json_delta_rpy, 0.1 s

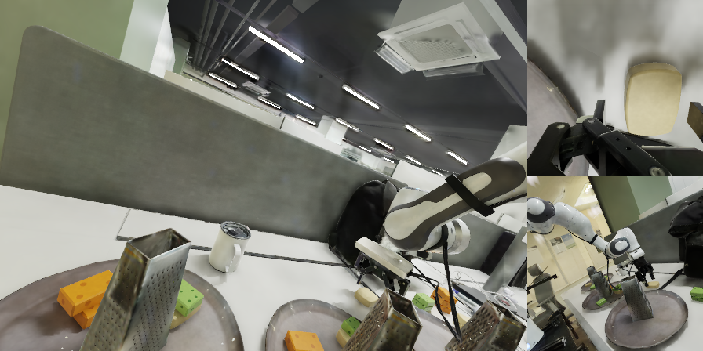R 650 -152 34, 2 -15 -99, 97 23 -1, 80. Camera 312 513 346, 88 -45 -16, -37 -86 36

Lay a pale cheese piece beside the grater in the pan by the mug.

{"arm": {"position": {"x": 0.1, "y": 0.1, "z": -3.0}, "grip": 0.89}}
